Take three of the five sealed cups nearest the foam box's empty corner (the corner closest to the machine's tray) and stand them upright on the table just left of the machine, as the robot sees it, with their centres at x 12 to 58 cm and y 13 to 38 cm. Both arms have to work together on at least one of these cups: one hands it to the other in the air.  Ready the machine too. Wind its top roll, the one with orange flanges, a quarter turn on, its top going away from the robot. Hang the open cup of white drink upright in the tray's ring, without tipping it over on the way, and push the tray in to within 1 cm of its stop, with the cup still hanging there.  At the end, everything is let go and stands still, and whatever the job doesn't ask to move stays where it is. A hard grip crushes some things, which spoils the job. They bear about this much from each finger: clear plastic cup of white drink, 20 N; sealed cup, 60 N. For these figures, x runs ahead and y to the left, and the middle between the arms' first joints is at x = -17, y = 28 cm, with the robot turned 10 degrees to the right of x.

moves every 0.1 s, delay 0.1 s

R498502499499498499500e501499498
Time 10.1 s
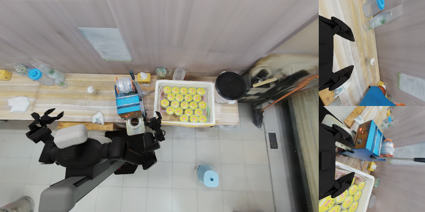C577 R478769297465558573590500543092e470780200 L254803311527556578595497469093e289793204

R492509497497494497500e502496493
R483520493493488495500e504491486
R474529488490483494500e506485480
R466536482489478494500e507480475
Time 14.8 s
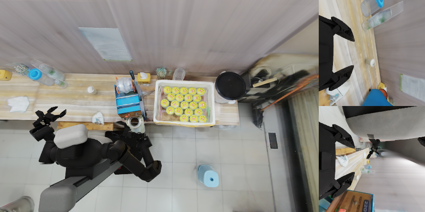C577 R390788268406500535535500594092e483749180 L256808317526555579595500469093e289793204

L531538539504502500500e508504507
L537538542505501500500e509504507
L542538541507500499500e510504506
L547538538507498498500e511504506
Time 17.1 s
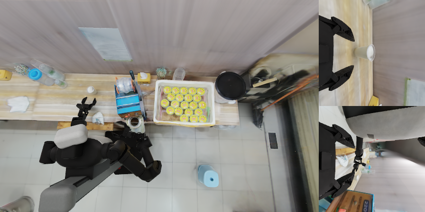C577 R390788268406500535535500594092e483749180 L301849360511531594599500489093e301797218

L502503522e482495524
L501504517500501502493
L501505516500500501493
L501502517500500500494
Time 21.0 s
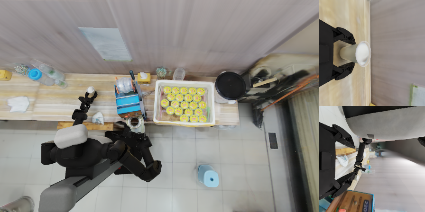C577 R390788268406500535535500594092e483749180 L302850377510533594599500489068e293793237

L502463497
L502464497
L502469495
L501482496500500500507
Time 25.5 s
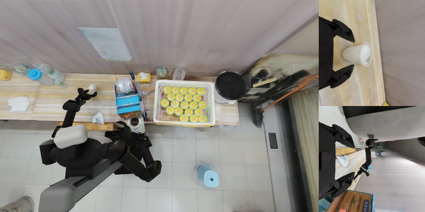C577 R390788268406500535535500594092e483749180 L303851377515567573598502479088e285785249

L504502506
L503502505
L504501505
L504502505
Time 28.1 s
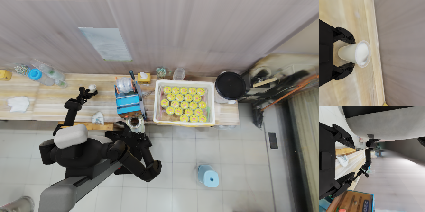C577 R390788268406500535535500594092e483749180 L305852380515567573598502478068e287784253

L500500500500500500495
L500500500500500500495
L500500500500500500495
L500500500500500500506
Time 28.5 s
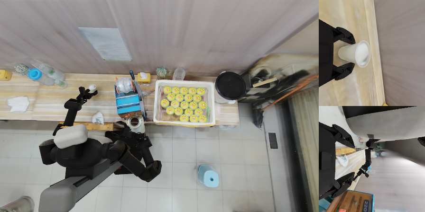C577 R390788268406500535535500594092e483749180 L305852380515567573598502478068e287785253

hold
hold
L499499498506500498500
L499498496512500497500
L496499492515500496500
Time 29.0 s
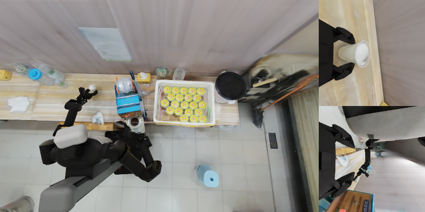C577 R390788268406500535535500594092e483749180 L305852380517562577597502478068e287786250

L496497492516500496500
L495494493517499496500
L495494492517499495500
L498490493513499496500
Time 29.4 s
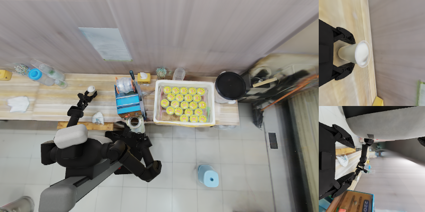C577 R390788268406500535535500594092e483749180 L304850378520541589597501478068e287790240

L497486495509499497500
L498474500506500498500
L498467502503500499500
L497465503
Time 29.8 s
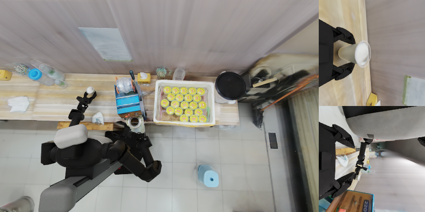C577 R390788268406500535535500594092e483749180 L305844376521531593597500478068e287792235

L498465502
L499478501
L498488502
L497497501
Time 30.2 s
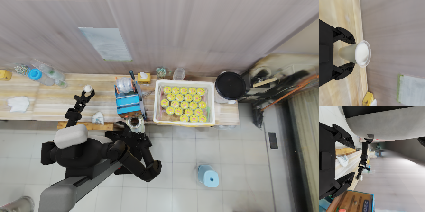C577 R390788268406500535535500594092e483749180 L305835376521530593597500478068e284791233

L497496501
L497496501
L498496502
L499497502
L499497501
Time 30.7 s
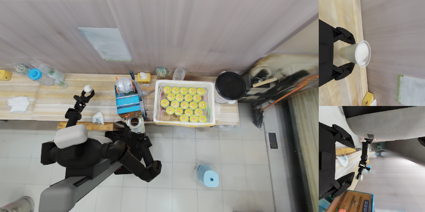C577 R390788268406500535535500594092e483749180 L304835376521530593598500478068e283791232

L499497501
L500498501
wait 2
L505498499500501500500e500500500
L517493497501506500500e498500498
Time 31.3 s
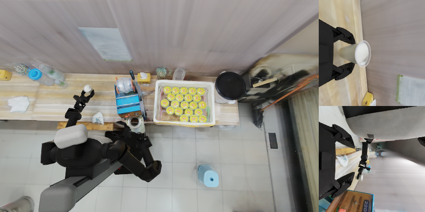C577 R390788268406500535535500594092e483749180 L304834376521530593598500478068e283791232

L536486491502514500500e496499496
L553481482502520500500e494498494
L566477472502525499500e492498492
L575474460502530500500e490497491
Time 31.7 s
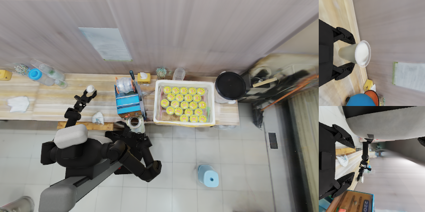C577 R390788268406500535535500594092e483749180 L320827372541527587591501458068e282790231

L580473446502533500500e489496490
L581472432501536501500e488496490
L578475417501538501500e488495489
L569476407500538501500e488495489
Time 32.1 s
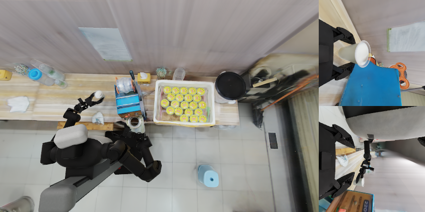C577 R390788268406500535535500594092e483749180 L352815348577525559560503420068e277789228

L559480400499538502500e488495489
L547481397499537503500e489494490
L534483399498534503500e489494490
L522485405498531503500e490494491
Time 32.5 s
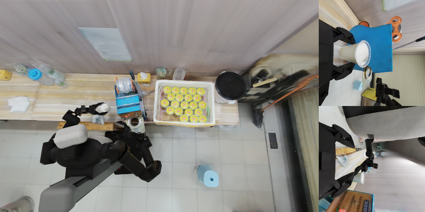C577 R390788268406500535535500594092e483749180 L374806309596528511510503401068e273786224

L512488415498527503500e492495492
L505491430498522502500e493496493
L502494448498516502500e495497495
L500497469498510501500e497498497
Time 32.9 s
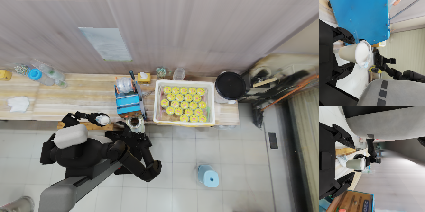C577 R390788268406500535535500594092e483749180 L378800278592531477475502403068e270784222

L500499486498504500500e499499498
L500501495
L501501497
L501501497
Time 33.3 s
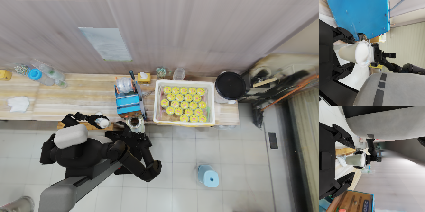C577 R390788268406500535535500594092e483749180 L378800273591531471469500405068e269784221

L501501497
L501501498
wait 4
L511500495
L523499491
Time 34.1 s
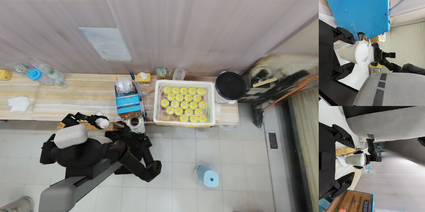C577 R390788268406500535535500594092e483749180 L379800272591531471470500405068e270784221

L530497487
L529497489
L518497493
L515497494
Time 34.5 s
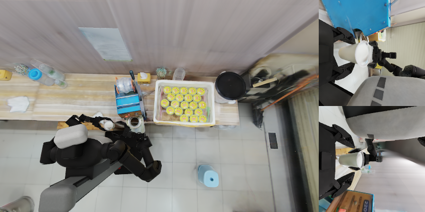C577 R390788268406500535535500594092e483749180 L389800268591531471470499405068e274787222

L515499496
L517498494
L514498495
L511498496
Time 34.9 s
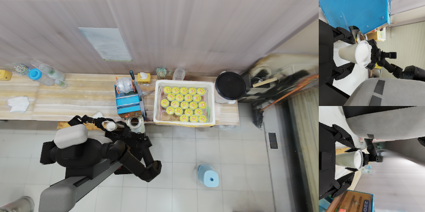C577 R390788268406500535535500594092e483749180 L394800266591531471470499405068e277789223

L508498498
L506499499
L506499499
L506499498
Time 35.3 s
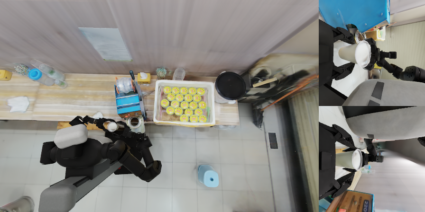C577 R390788268406500535535500594092e483749180 L397800265591531471469499405068e279790223

L506498499
L505498499
L504498500
L502499500
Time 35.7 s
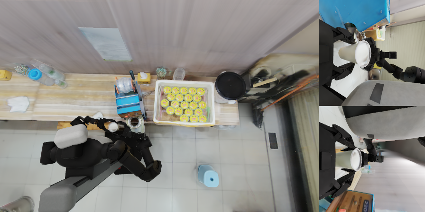C577 R390788268406500535535500594092e483749180 L399800264590531471469499405068e280790223

hold
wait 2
R500500500500500500495
R500500500500500500495
R500500500500500500495
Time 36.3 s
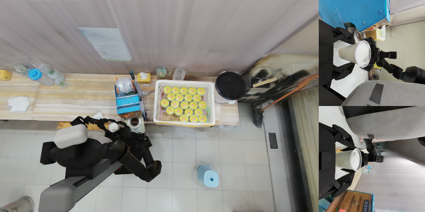C577 R390788268406500535535500594092e483749180 L399800264590531471469499405068e280791224

R500500500500500500494
R500500500500500500494
R500500500500500500494
R500500500500500500494
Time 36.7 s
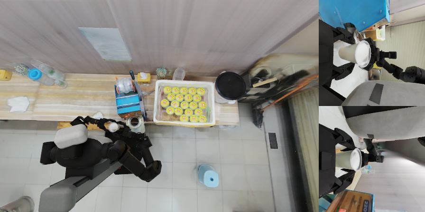C577 R390788268406500535535500594084e483749180 L399800264591531471469499405068e280791224

R500500500500500500494
R500500500500500500494
R500500500500500500494
R501500501500500500494
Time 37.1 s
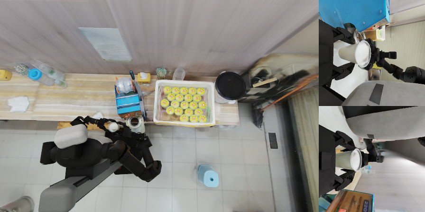C577 R390788268406500534534500594078e483749180 L400800264591531471469500405068e280791224

R501500501500500500494
R500500501500500500495
R500500501500500500507
hold
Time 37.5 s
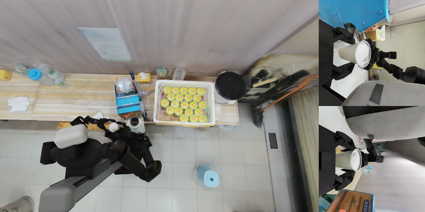C577 R390788268406500534534500594077e483749180 L400800264591531471470500405068e280791224

hold
hold
hold
L500500499500500500524
L500499499500500500524
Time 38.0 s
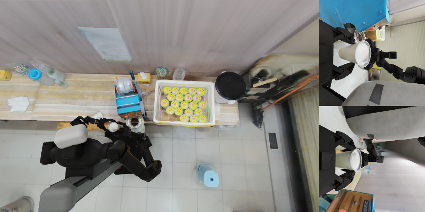C577 R390788268406500534534500594077e483749180 L400800264591531471469500405070e280791224

L500500500500500501520
R500498499 L499503502500500501509
R500498499 L485500506
R500498499 L471497511
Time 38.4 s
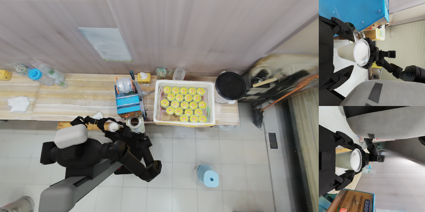C577 R390789268406500535535500594077e483749180 L399799264590530470468500405092e279790224

L470499513
L471494513
L470490511
L471489512
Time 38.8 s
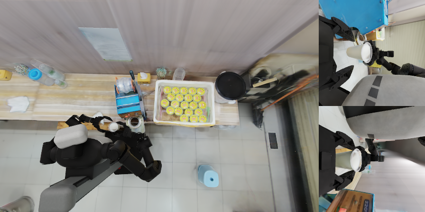C577 R391788268406500534534500594077e483749180 L388796267590530469468500405092e274787223

L474475511
L475459510
L484470509
L494490506
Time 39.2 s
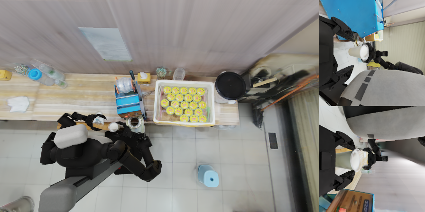C577 R391788268406500534534500594077e483749180 L379785270590530469468499405092e269784224

hold
hold
R505500502500502500500
R510500504500504500500
R513502505500505500500
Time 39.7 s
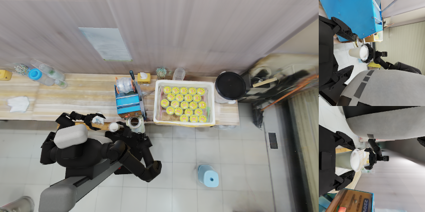C577 R391788268406500535535500594077e483748180 L378784271590531470469500405092e268783225

R514502505500505500500
R514502505500505500500
R514502505499505499500
R514503505499505499500
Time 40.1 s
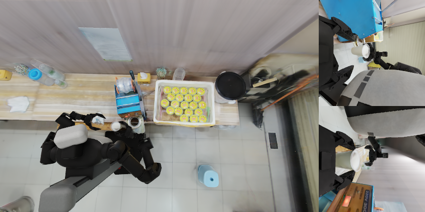C577 R396788270409499541541500591077e482747178 L378784271590531470469500405092e268783225

R514502505500505500500
R514502506500506500500
R514502505500506500500
R515501505500505500500
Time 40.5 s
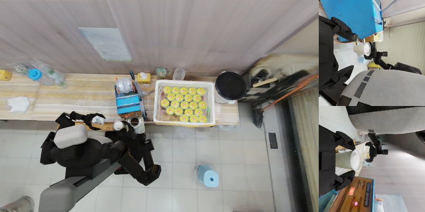C577 R401788272412500547547500588077e480745175 L378784271590531470469500405092e268783225

R515502505499505499500
R514502505499505499500
R514501505500505500500
R514501505500505500500
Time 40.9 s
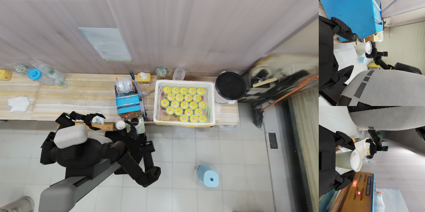C577 R407788274415500553553500585077e479744173 L378784271590531470469500405092e268783225

R514502505499505500500
R514502505500505500500
R514502505500505499500
R515502505500506499500
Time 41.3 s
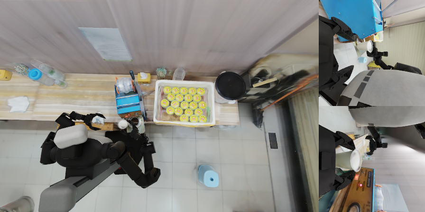C577 R412788276419499558558500581077e478743172 L378784271590531470469500405092e268783225

R515501505500506500500
R514502505499505500500
R514502505499505500500
R514502505500505499500
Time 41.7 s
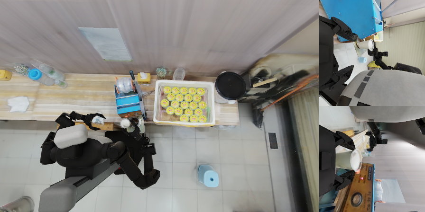C577 R418788278424499565565500576077e476742170 L378784271590531470469500405092e268783225

R514502504500505499500
R509501503500503500500
R509502503500503500500
R510502503500503500500
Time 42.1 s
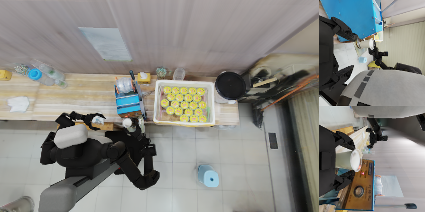C577 R422788279427500568568500573077e475742169 L378784271590531470469500405092e268783225

R510501504500504500500
R508500504500503500500
R508501503500503500500
R508501503500503499500
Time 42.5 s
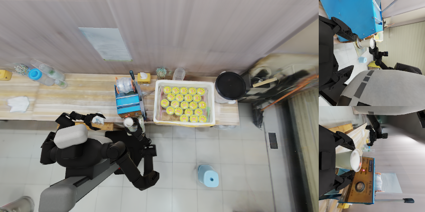C577 R425788281430499571571500570077e474742168 L378784271590531470469500405092e268783225

R508502502
R506501502499502500500
R506501502
R505501502500502500500
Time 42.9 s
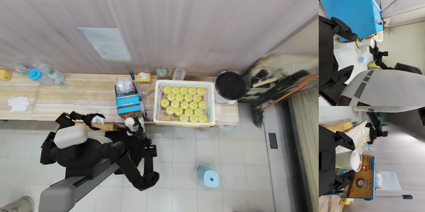C577 R428788282432500574574500568077e474742168 L378784271590531470469500405092e268783225

R505502502
R505502501500502499500
R504501501
R503500501
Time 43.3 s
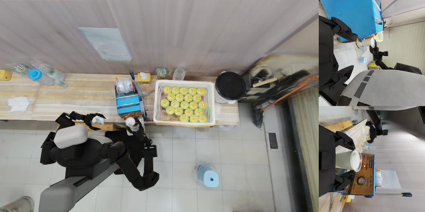C577 R430788282434500575575500566077e473742167 L378784271590531470469500405092e268783225

R503500501500501500500
R503501501
R503501501500502500500
R503501502
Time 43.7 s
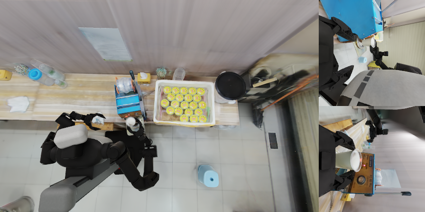C577 R431788282435500576576500565077e473742167 L378784271590531470469500405092e268783225

R503501501
R502501501
R503501501500501500500
R503501502
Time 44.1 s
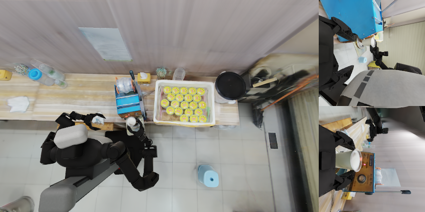C577 R431788283436500577577500564077e473742167 L378784271590531470469500405092e268783225

R504501502500502500500
R504500502
R503500501
R502501501
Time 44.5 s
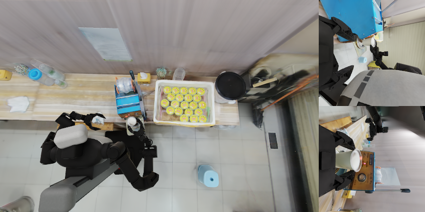C577 R432788283437500578578500563077e472742167 L378784271590531470469500405092e268783225

hold
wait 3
R500506500
R500511500
R499513500
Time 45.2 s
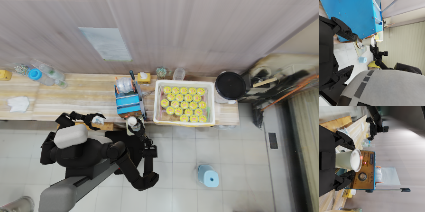C577 R433789283437500578578500563077e472743167 L378784271590531470469500405092e268783225

R499513501
R500513500
R500514499
R500514499
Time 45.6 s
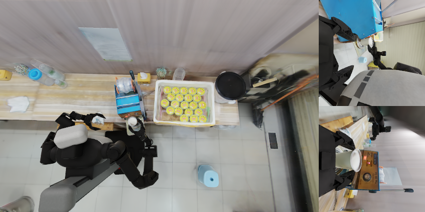C577 R433795283437500578578500563077e472747168 L378784271590531470469500405092e268783225

R499514499
R500513499
R500513499
R499513500
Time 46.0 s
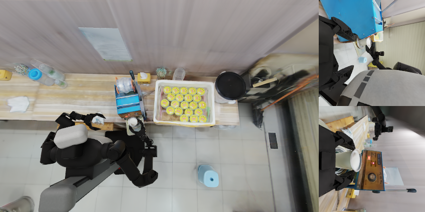C577 R433800283437500578578500563077e470751169 L378784271590531470469500405092e268783225

R499514501
R499513503
R499513504
R498512504
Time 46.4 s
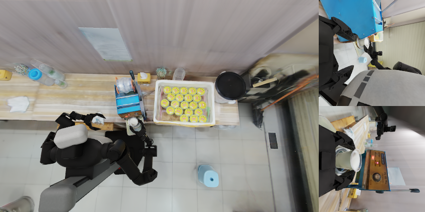C577 R433805283437500578578500563077e469755170 L378784271590531470469500405092e268783225

R498513504499500499500
R499511503498500498500
R500510502497501498500
R500509500497500498500
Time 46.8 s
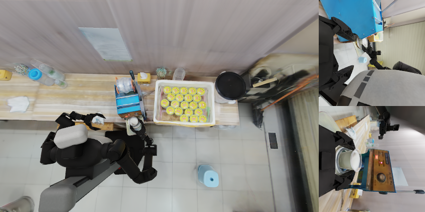C577 R433810285437502578578500563077e469758172 L378784271590531470469500405092e268783225

R499508499496500497500
R500506500497500498500
hold
R500500500500500500514
